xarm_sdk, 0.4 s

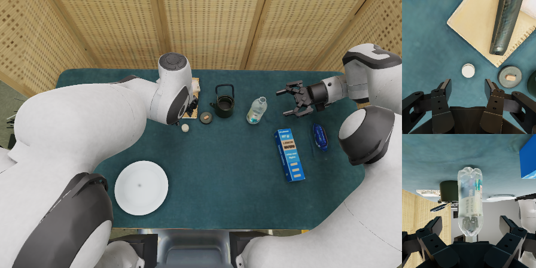R 552 -366 117, -12 94 -33, -99 -12 1, 85. L 503 20 108, 0 0 -100, 60 -80 0, 50. Camera 140 -43 871, 36 -1 -93, -2 -100 0
right.set_servo_cartesian([552.0, -366.2, 116.6, 179.0, 70.6, -83.9])
right.set_gripper_position(848)
left.set_servo_cartesian([503.3, 19.7, 108.5, -179.8, 0.0, 37.0])
left.set_gripper_position(498)

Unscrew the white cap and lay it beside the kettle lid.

finish()
